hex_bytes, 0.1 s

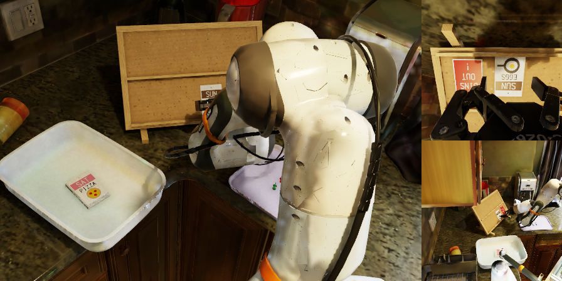R 78 742 940, -15 63 76, -98 1 -20, 75. Camera 837, 5 68 73, 100 -8 0

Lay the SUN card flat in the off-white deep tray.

7FA8018467FE80B80E187
